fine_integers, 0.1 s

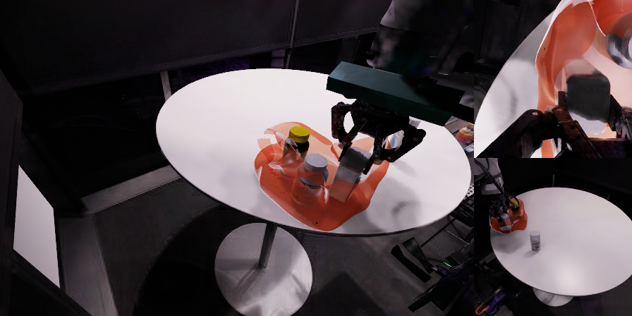R 431 156 92, 0 0 -100, 97 24 0, 41. Camera 282 521 350, 64 -44 -63, -54 -84 4
43145,15569,9170,19366,24707,29,4136

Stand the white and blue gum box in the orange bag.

43677,15895,8683,19465,24599,39,100
